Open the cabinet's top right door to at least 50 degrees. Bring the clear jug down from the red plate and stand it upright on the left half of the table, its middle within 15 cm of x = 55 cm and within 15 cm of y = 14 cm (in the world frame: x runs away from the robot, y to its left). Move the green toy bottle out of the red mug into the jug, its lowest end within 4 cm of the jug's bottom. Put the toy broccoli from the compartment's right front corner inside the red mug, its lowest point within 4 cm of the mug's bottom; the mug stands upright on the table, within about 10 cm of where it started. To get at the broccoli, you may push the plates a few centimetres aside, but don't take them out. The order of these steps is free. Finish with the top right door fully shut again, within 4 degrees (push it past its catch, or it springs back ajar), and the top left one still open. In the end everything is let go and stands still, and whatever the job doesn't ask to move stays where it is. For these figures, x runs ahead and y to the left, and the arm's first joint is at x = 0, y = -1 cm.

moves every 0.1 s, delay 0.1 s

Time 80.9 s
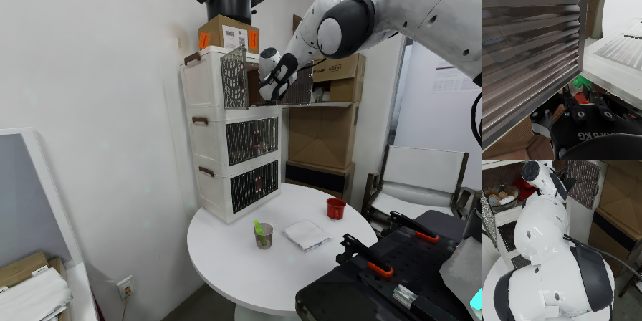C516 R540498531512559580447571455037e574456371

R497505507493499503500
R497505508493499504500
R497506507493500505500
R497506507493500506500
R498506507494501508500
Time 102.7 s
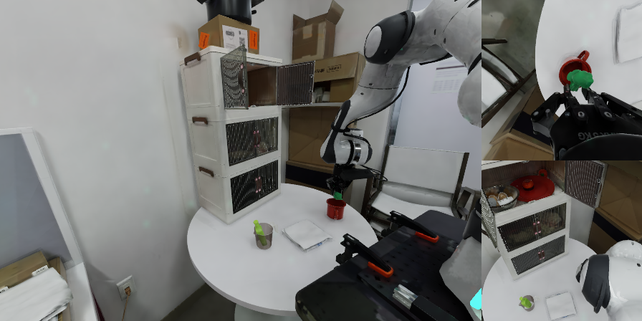C516 R615615462498599517401500486033e613463383

R498498498
R498498499
R498498500
R498497500
R498497500
R499498500
hold
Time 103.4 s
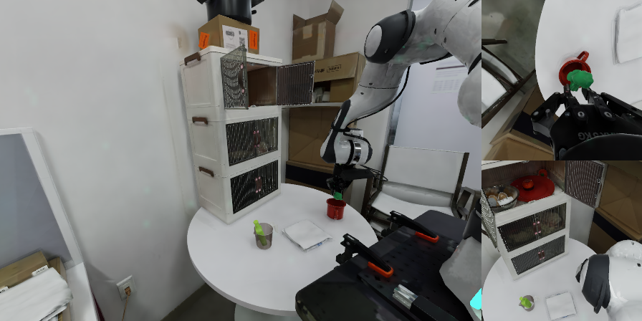C516 R615614462498599517401500486033e613463383

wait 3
R499510500
R499519500
R499527500
R499534501
R500536505
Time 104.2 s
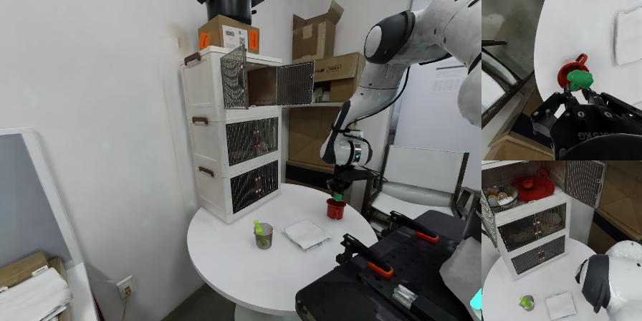C516 R614617459497599516401500486033e613464383

R501535508
R501533511
R502529512
R502524511
R502521510
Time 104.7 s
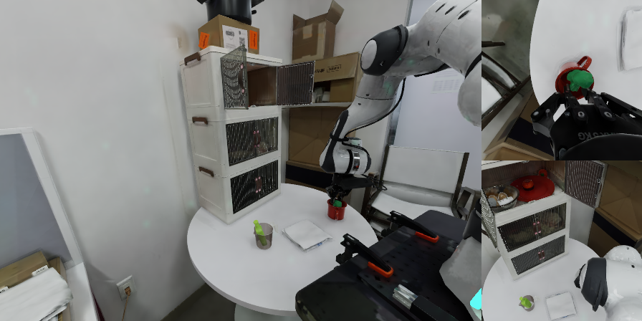C516 R614625459498599515401500486033e613470386

R501520509
R501519509
R501519509
R502519509
R502518508
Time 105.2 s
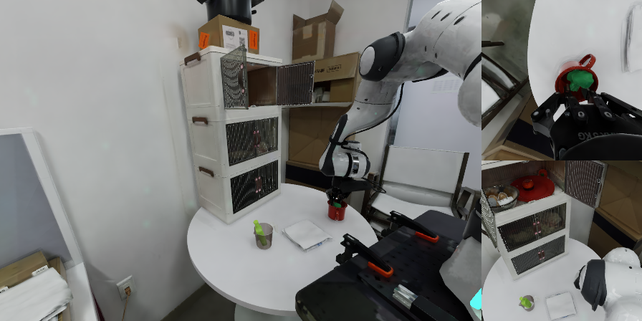C516 R614629459498599515401500486033e613473387

R502517508
R501515508
R501512508
R502511508
R502510508
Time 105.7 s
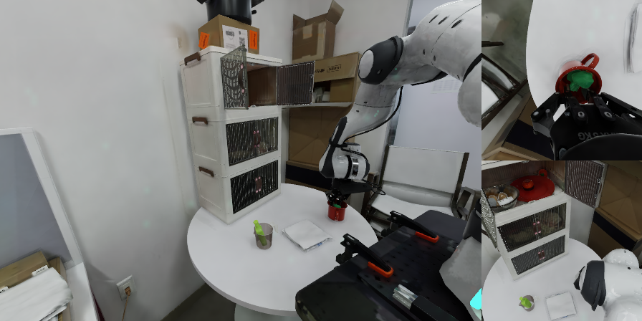C516 R614630459498599515401500486033e613476387

R502510508502500500514
R502509507502500500507
R501507505501500500507
R501504503501500500505
R501501502
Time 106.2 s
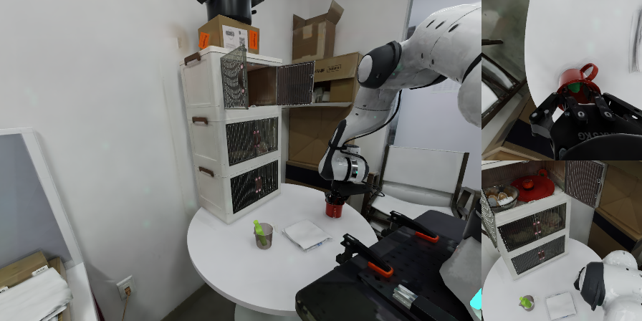C516 R614633462498598517401501486039e613478388

hold
R500500498
R500500497
R500500497
R500500497
R500500497
R500500497
R500500497
R500500497
R500500497
R500500497
R500500497
R500500497
R500500497
R500500497
R500500498
R500500498
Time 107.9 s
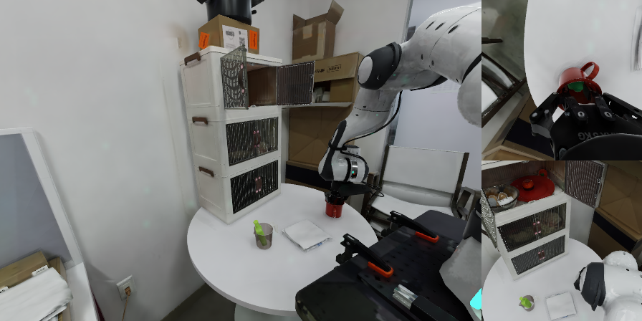C516 R614633462498598518401501486040e613478388

R500500498
R500500498
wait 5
R500488499
R500476498
R500463497
R501450500
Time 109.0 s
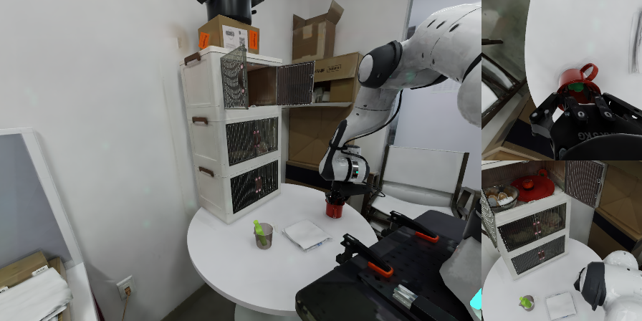C516 R614631460498599517401501485040e613475387

R500436502500500501493
R500426503500500501493
R499419503502498501493
R498416503504496502500
R495412501506492503492
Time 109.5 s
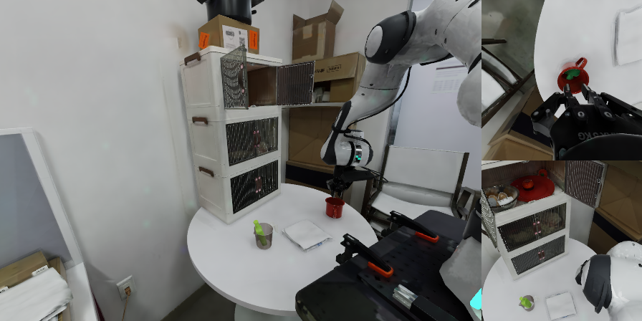C516 R614610461497598518401500484032e615459380

R493410501508489504492
R494407501509487504492
R495406501510486504500
R495405501510486504492
R494406501510486504492
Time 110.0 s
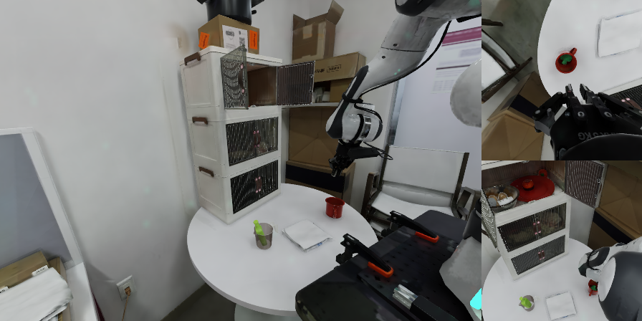C516 R612580461488596527405497470025e620440365

R494407501510486504492
R493407502510487504500
R493407503511487504491
R492407504511487505491
R492406505511487505491
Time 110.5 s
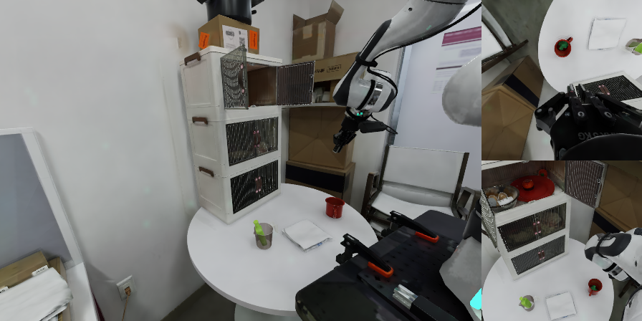C516 R609550461478591534412496453008e621426347

R494430505509491503500
R493428506509491503500
R490424511510490505492
R489413514512488507492
R491426516511491506492
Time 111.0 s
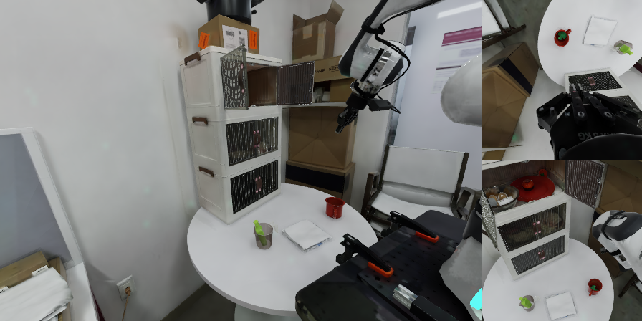C516 R608528460470588537420497441000e615419334

R492424526512488508500
R491423534514485510500
R492437533512487510500
R496439544513486513500
R497442554514483515500
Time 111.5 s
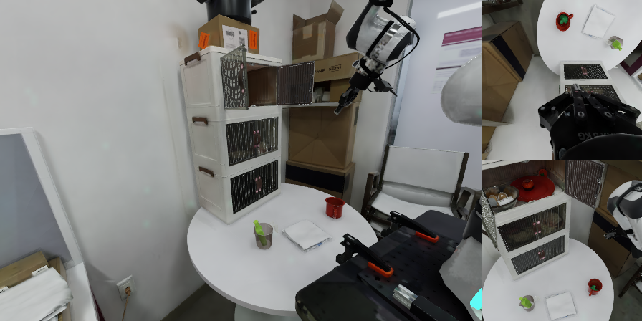C516 R607508464459582539430499429000e614418331

R497448563514481517500
R499454570514481518500
R501462568513484518500
R499467568513485517500
R496468567512485516500
